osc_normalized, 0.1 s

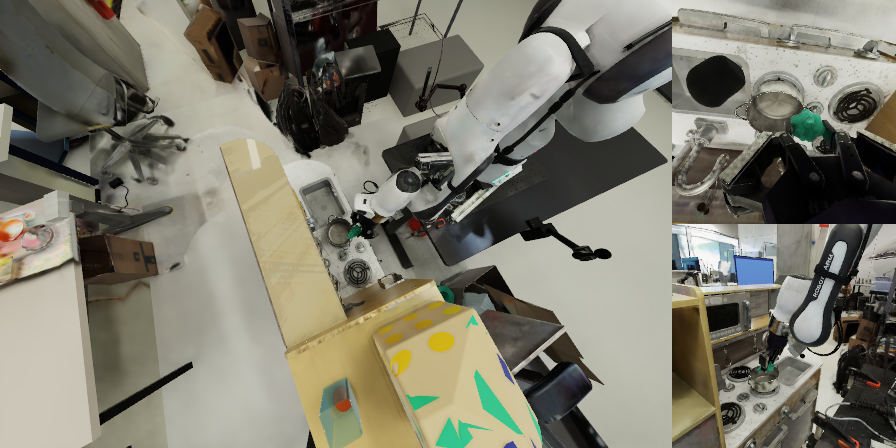R 617 48 226, 34 3 -94, -19 98 -4, 42. Camera 761 194 986, -9 -26 -96, -93 36 -1

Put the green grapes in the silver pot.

[0.032, -0.029, -0.014, 0.000, 0.000, -0.005, 0.93]
